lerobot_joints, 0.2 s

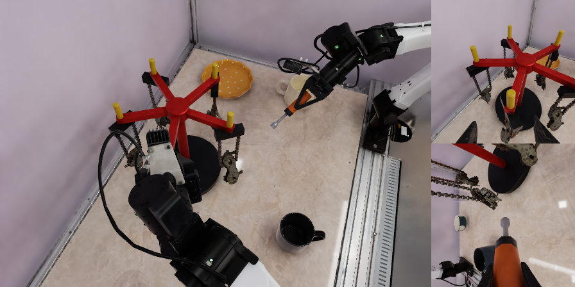R joints 25 63 52 -31 -23 47, 265 -200 218, 45 65 -61, 1 -69 -72, 24. L joints -16 97 101 -28 32 14, 450 182 370, 60 -72 -35, -77 -64 -2, 54. Camera 242 413 885, 23 -50 -83, -91 -41 0
{"right_j1.pos": 25.2, "right_j2.pos": 63.1, "right_j3.pos": 52.1, "right_j4.pos": -30.6, "right_j5.pos": -23.2, "right_j6.pos": 46.6, "right_grip.pos": 25, "left_j1.pos": -15.9, "left_j2.pos": 97.1, "left_j3.pos": 101.4, "left_j4.pos": -28.3, "left_j5.pos": 31.7, "left_j6.pos": 14.3, "left_grip.pos": 58}

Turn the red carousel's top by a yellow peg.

{"right_j1.pos": 25.2, "right_j2.pos": 63.1, "right_j3.pos": 52.1, "right_j4.pos": -30.6, "right_j5.pos": -23.2, "right_j6.pos": 46.6, "right_grip.pos": 0, "left_j1.pos": -16.0, "left_j2.pos": 98.7, "left_j3.pos": 102.5, "left_j4.pos": -31.4, "left_j5.pos": 32.7, "left_j6.pos": 14.8, "left_grip.pos": 58}
